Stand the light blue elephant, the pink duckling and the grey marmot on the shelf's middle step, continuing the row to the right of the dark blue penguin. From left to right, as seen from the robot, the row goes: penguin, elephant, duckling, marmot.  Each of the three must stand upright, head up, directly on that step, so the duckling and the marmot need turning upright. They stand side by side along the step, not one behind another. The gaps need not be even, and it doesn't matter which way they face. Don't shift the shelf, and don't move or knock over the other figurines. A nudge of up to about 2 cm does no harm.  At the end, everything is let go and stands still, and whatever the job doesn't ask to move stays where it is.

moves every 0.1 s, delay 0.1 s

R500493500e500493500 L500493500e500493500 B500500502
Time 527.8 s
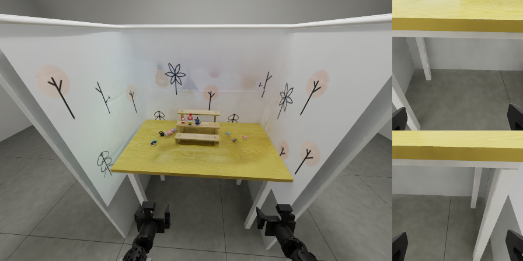C535 R576658326501536593600501498089e566648168 L457657329505534594600498495089e457648170 E500536

R501484500e501486500 L498486499e499486499
R500478500e501480500 L497480499e499480499
R500476501e500478500 L498479499e499477499
R500475501e500478501 L499478499e499477499
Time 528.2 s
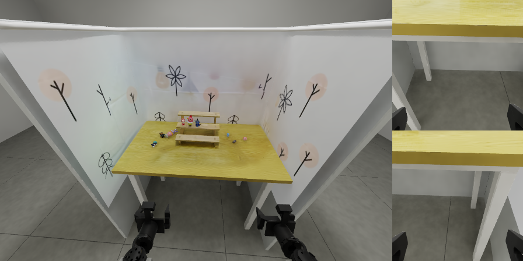C535 R576656324500536593600501500089e568646166 L456654325504534594600498496089e458646166 E500536

R501476500e500477500 L499477499e499477499
R501476500e500477500 L498477499e499477499
R500476500e500477500 L498478499e499477499
R500476501e501477500 L498478499e499477499
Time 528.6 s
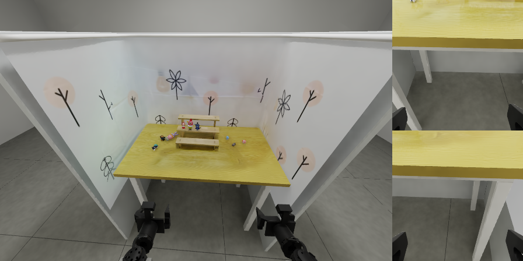C535 R578656326501536593600501499089e568646168 L458654329505534594600498495089e459646169 E500536

R501476500e501478500 L498478500e499477500
R501475500e500478500 L499477500e499477500
R500476500e500478500 L499477499e499477499
R500476501e500478501 L498477499e499477499
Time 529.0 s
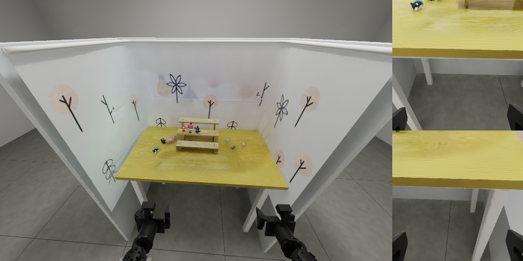C535 R577659324501536593600501499089e568649165 L457657326505534594600498496089e459649166 E500536

R500475501e501477501 L498478499e499477499
R501475500e501477500 L498478499e499477499
R501476500e500477500 L498478499e499477499
R500476500e500477500 L498477500e500477500
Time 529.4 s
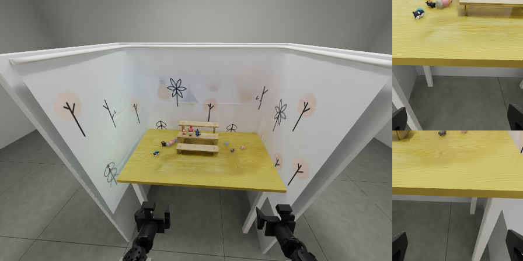C535 R577656326501536593600501498089e567646168 L457655329505534594600498495089e457646170 E500536

R500475501e500477500 L498477499e500477500
R500475501e500477500 L500477499e500477500
R501476500e500478500 L500478499e499477500
R501476500e501477500 L499478500e499477500
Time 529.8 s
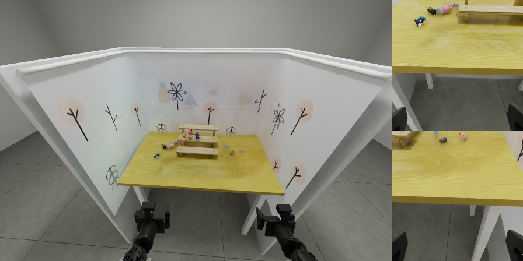C535 R579655328501536593600501498089e569645170 L459653331505534594600498495089e459645172 E500536

R500476500e501477500 L499478500e499477500
R500475501e500478500 L499477500e499477500
R501476500e500478500 L499477500e500477500
R500476500e500478500 L499477500e500477500
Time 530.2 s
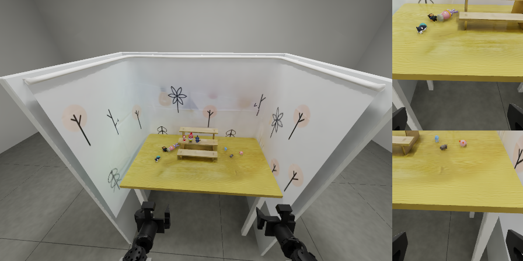C535 R577657324502536593600501498089e566647165 L458655327506534594600498494089e456647168 E500536

R500476500e501477500 L499478499e500477499
R500476501e501478501 L498477499e499477499
R501475501e500478501 L498477499e499477499
R500476500e500478500 L499477500e499477500
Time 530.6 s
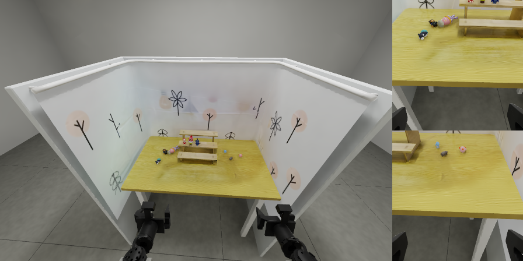C535 R577652325502536593600501498089e567642167 L457650329506534594600498495089e457642169 E500536

R500476500e500477500 L499478500e500477500
R500476500e501477500 L499478500e500477500
R501475501e500477500 L499477499e500477499
R500476501e500478500 L499477499e499477499
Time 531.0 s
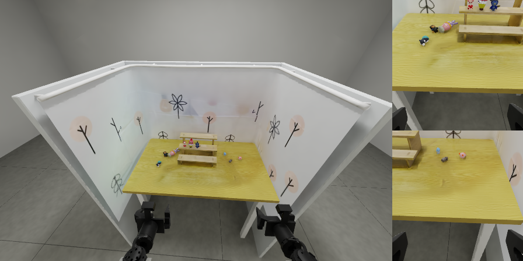C536 R578656324502536593600501497089e566646166 L458654328506534594600498494089e457646169 E500536

R501476500e500478500 L500477499e499477499
R501476500e501477500 L499478500e499477500
R500476500e501477500 L499478500e500477500
R500475501e500477500 L499477500e500477500
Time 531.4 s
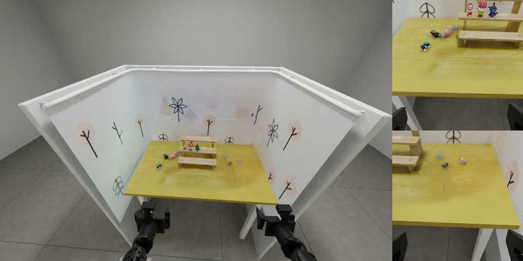C535 R578658326502536593600501498089e567648167 L458656329506534594600498495089e457648170 E500536

R501476500e500478500 L499477499e500477499
R500476500e500478500 L499477499e499477499
R500476500e501478500 L499478499e499477499
R501475501e501478501 L499478500e499477500
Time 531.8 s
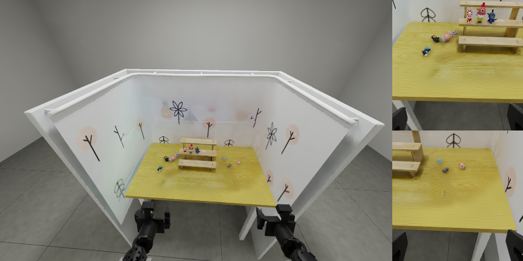C535 R579662325502536593600501498089e568652166 L459660328506534594600498495089e458652169 E500536

R501475501e500477500 L499477500e500477500
R500476500e500477500 L498477500e500477500
R500476500e500477500 L498477499e499477499
R500476500e501478500 L499477499e499477499
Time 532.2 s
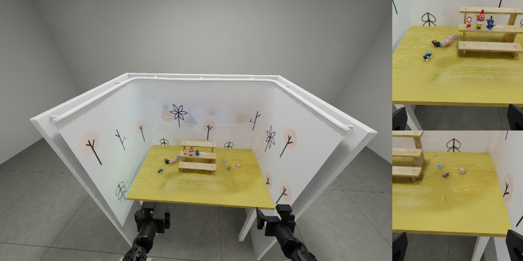C535 R578657322501536593600501499089e569647164 L458656324505534594600498496089e460647165 E500536

R501476501e500478500 L500477500e500477500
R500476501e500478500 L499478500e500477500
R500475500e500477500 L499478500e500477500
R501475500e501477500 L499477499e499477499
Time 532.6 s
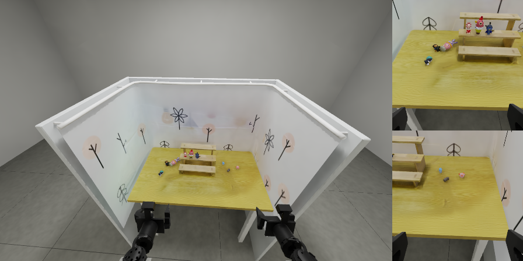C535 R579657325501536593600501499089e569647167 L459656328505534594600498495089e459647168 E500536

R501476500e501477500 L499477499e499477499
R500476501e500478500 L499477499e499477499
R500476500e500478500 L499478500e500477500
R501476500e500478500 L499478500e500477500
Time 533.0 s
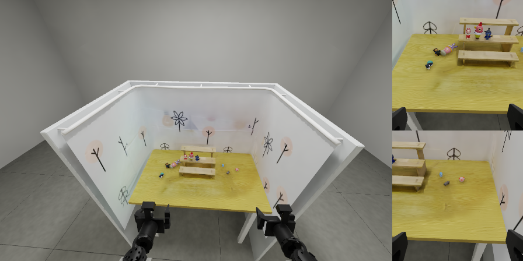C535 R578655328501536593600501499089e569645170 L458653330505534594600498496089e460645171 E500536

R501476500e500477500 L499477500e499477500
R500476501e500478500 L499477499e499477499
R500475501e501478500 L498477499e499477499
R500476500e501478500 L499478499e500477499
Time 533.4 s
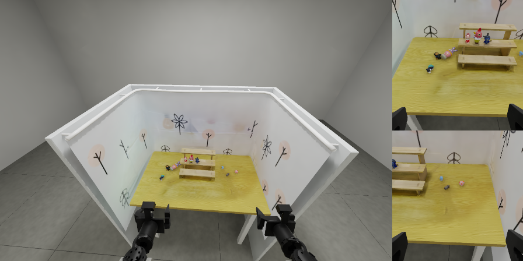C535 R579657326501536593600501499089e569647168 L459655329505534594600498495089e459647169 E500536

R501482500e501483500 L499484500e500483500
R500489500e500490500 L499490500e500490500
R500494501e500496500 L499496500e499495500
R500497500e500497500 L499498499e499497499
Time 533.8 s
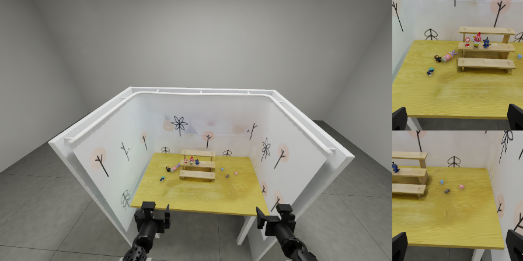C535 R580659328501536593600501499089e571650170 L460658331505534594600498495089e461650171 E500537

R501498500e500497500 L499499499e500497499
R501498500e500497500 Le500497499
R500497501
R500498500
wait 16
E500612
E500612
E500572
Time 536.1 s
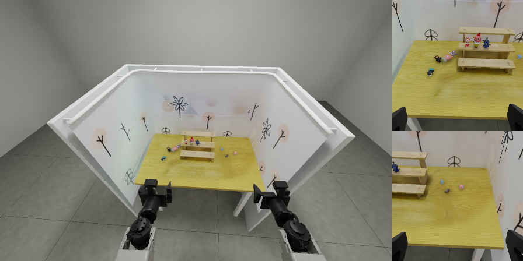C543 R577655325501536593600501499089e568646167 L457654328505533594600498495089e458646168 E500547

E500514
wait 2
B505502500
B509504500
B514506500
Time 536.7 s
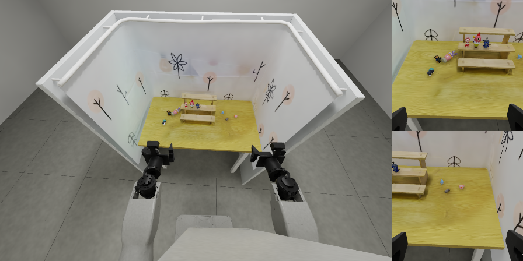C558 R578652324501536593600501499089e569643166 L459651326505534594600498495089e459643168 E500558

B517507500
B519508500
B519508500
L500498501 B519508500
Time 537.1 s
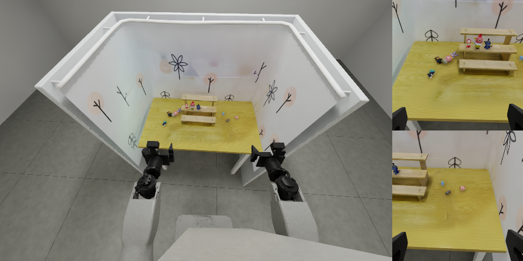C558 R580648321500536593600501499089e572639163 L460647323504534594600498496089e462639163 E500558

B519508500
B519508500
B519508500
B519508500
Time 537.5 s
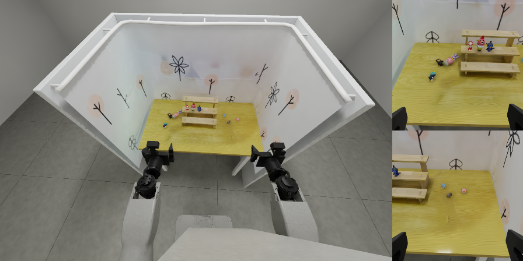C558 R577655323501536593600501498089e568646164 L458654325505534594600498495089e458646166 E500558

B519508500
B519508500
B519508500
B519508500
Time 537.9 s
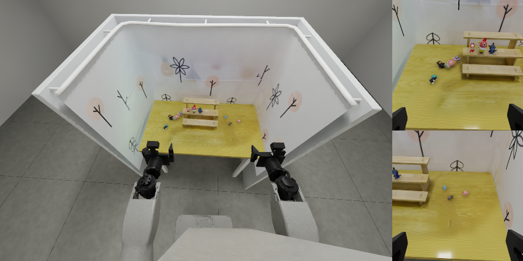C558 R578652325501536593600501498089e568643166 L458651328506534594600498495089e458643168 E500558

B519508500
B518508500
B518508500
B518508500
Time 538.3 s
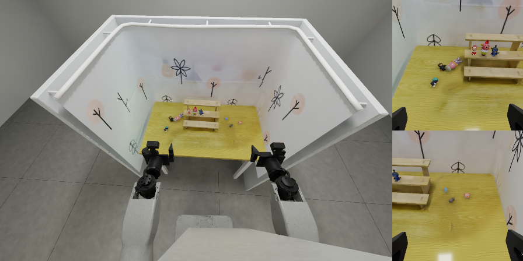C558 R577653322500536593600501499089e569644163 L458652323505534594600498496089e459644164 E500558

B519508500
B519508500
B519508500
B519509500
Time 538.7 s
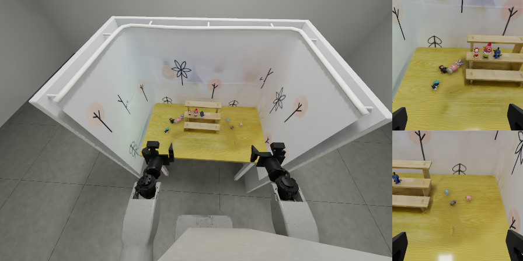C558 R578652326501536593600501499089e569643167 L458651328505534594600498496089e460643168 E500558

B519509500
B519509500
B519508500
B519508500
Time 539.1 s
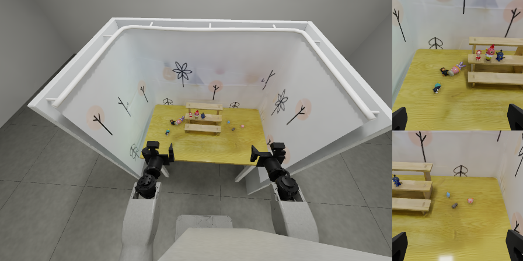C557 R577651326500536593600501500089e569641167 L457649327504534594600498496089e459641168 E500558

B519508500
B519508500
B519508500
B519508500
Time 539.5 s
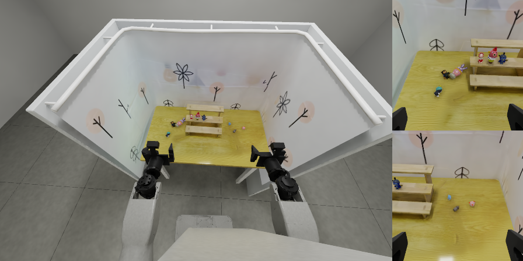C557 R577650327499536593600501500089e571641169 L458649327503534594600498497089e461640168 E500558

B519508500
B519508501
B519508500
B519508500
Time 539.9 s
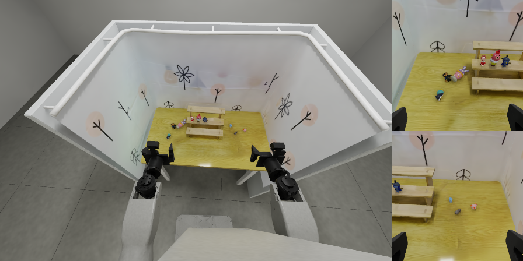C557 R579654322500536593600501499089e570645164 L459653324505534594600498496089e461645165 E500558

B519508500
B519508500
B519508500
B519508500
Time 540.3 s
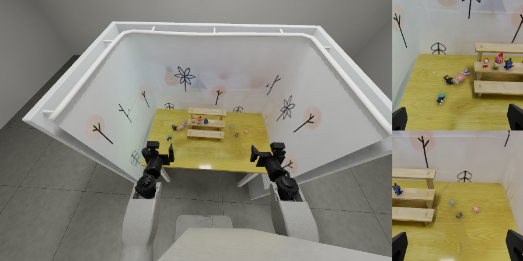C557 R577650327500536593600501500089e569640168 L457648328504534594600498496089e460640169 E500558

B519508500
B519508500
B519508500
B518508500
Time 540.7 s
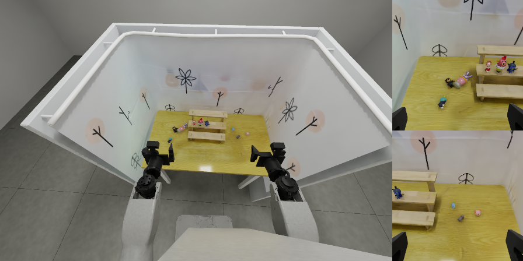C558 R579651323500536593600501499089e571642164 L460650324504534594600498496089e462642165 E500558

B518508500
B518508500
B519508500
B519508500
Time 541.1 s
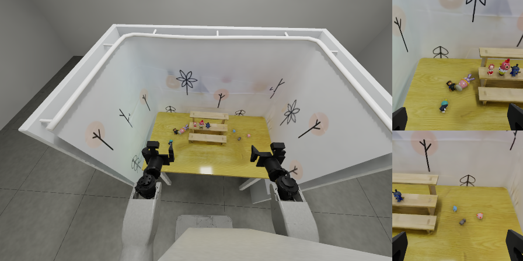C557 R577649326501536593600501499089e568640167 L457648328505534594600498496089e458640168 E500558

B519508500
B519508500
B519508500
B519509500
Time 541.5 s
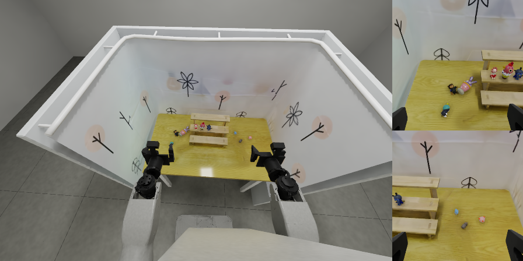C558 R578653324501536593600501498089e568643165 L459652327505534594600498495089e459643167 E500558

B519509500
B519509500
B519508500
B519508500
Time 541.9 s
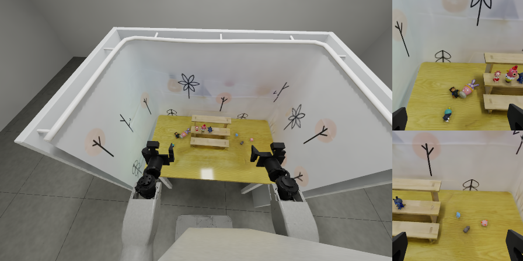C557 R578653323501536593600501498089e568644165 L458652326505534594600498495089e458644167 E500558

B519508500
B519508500
B519508500
B519508500
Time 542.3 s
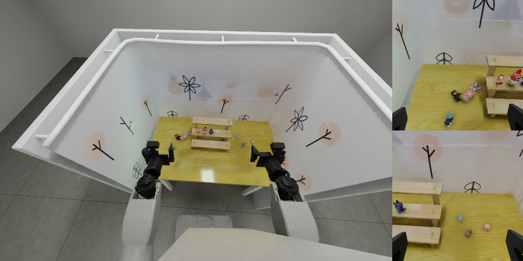C558 R575648322500536593600501499089e566639164 L455647324505534594600498496089e457639164 E500558

B519508500
B519508500
B519508500
B519508500
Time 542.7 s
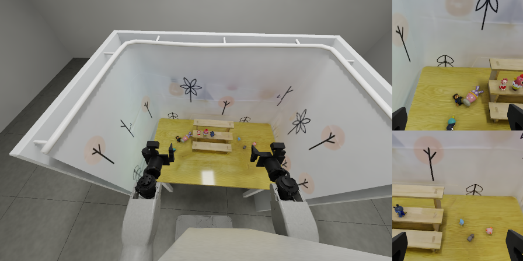C558 R575650320501536593600501498089e565640161 L456648322505534594600498495089e456640163 E500558

B519508500
B519508500
B519508500
B519508500
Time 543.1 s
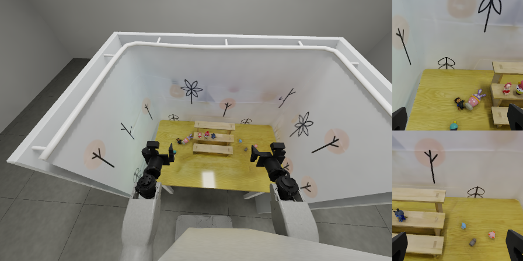C558 R577654330501536593600501499089e567645171 L457653332505534594600498495089e458645172 E500558

B518508500
B518508500
B518508500
B519508500
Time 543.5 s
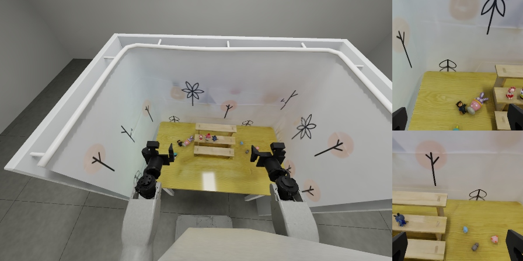C558 R577652323501536593600501498089e566643164 L457651326506534594600498495089e457643166 E500558

B519508500
B519508500
B519508500
B519508500
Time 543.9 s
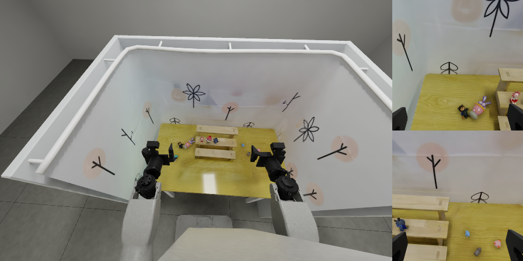C557 R577652326501536593600501498089e567643168 L457651329505534594600498495089e457643169 E500558

B519508500
B519508500
B519509500
B519509500
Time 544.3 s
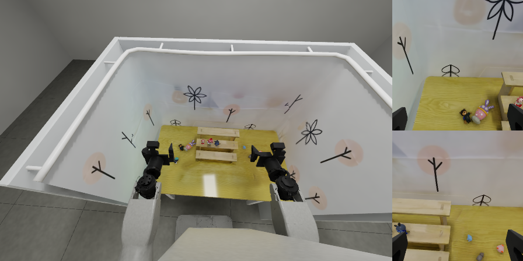C558 R577651324501536593600501499089e567642165 L457650326505534594600498495089e458642167 E500558

B519509500
B519508500
B519508500
B519508500
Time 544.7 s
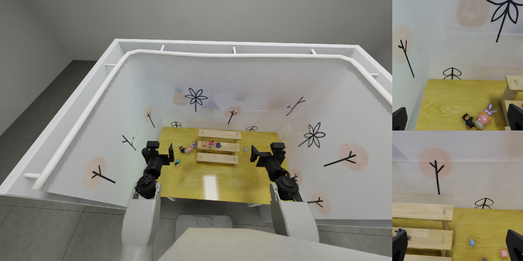C558 R582653324501536593600501499089e573643165 L463652326505534594600498495089e463643167 E500558

B519508500
B519508500
B519508500
B519508500
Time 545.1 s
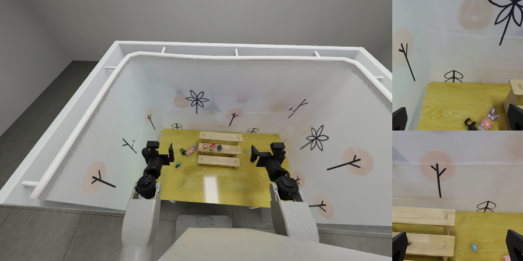C558 R581650324500536593600501499089e572640165 L461648325505534594600498496089e463640166 E500558

B519508500
B519508500
B514506500
B509504500
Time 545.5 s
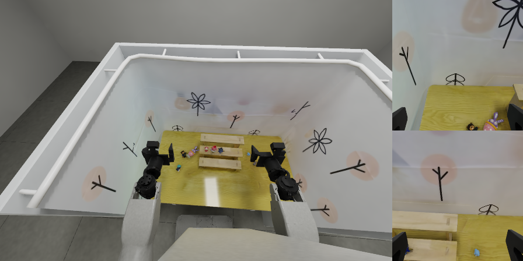C557 R573649322501536593600501499089e564640163 L453648324505534594600498495089e455640164 E500558

B505503500
hold
hold
hold
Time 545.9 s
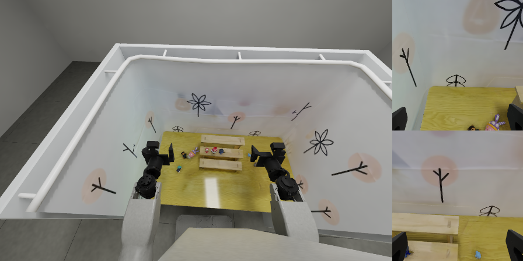C558 R576652323501536593600501498089e566642164 L456650326506534594600498495089e456642166 E500558

hold
R503508503499499500460
R505517505498499500460
R509529507496498500468
R511532510495498500489
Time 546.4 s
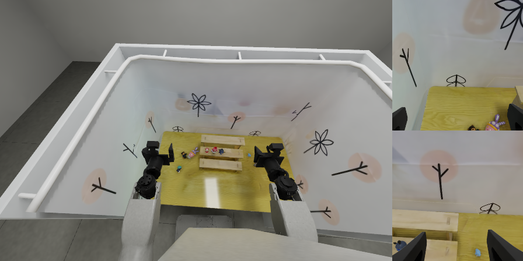C558 R577658324500539592600501499043e567643166 L457650326506534594600498495089e456642166 E500558

R511534511495498499500
R507520508497499499500e513502509
R506520507497498500500e513502509
R509526508496497500500
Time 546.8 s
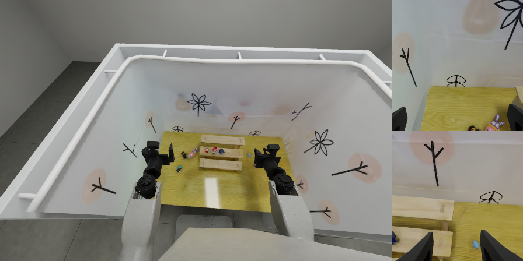C558 R581668326499544590600500501042e572645170 L457650326506534594600498495089e456642166 E500558

R510535510495497500500
R509523507496499500500
R509521507496499499500
R508526507495498499500
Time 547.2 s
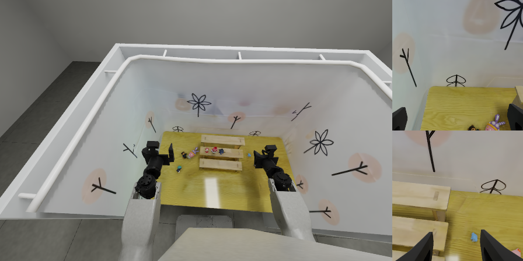C558 R584680329496549587600500504042e576646174 L457650326506534594600498495089e456642166 E500558

R511534509494498499500
R508523506496498500500
R507522506495498500500
R508527506494498500500
